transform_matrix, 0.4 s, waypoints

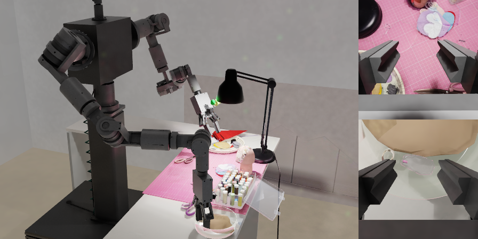R 568 -411 31, 2 1 -100, 65 -76 1, 52. L 442 197 148, 49 -26 -83, -46 -89 1, 49. Camera 931 -1680 922, -32 88 -34, 94 34 0
right matrix: 0.760 0.650 0.023 0.568 0.650 -0.760 0.012 -0.411 0.026 0.006 -1.000 0.031; gripper: 0.052
left matrix: 0.740 -0.457 0.494 0.442 -0.377 -0.890 -0.258 0.197 0.558 0.005 -0.830 0.148; gripper: 0.049

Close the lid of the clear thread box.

right matrix: 0.795 0.606 0.028 0.576 0.605 -0.795 0.047 -0.401 0.051 -0.021 -0.998 0.079
left matrix: 0.669 -0.499 0.551 0.475 -0.384 -0.867 -0.319 0.086 0.637 0.002 -0.771 0.148; gripper: 0.050
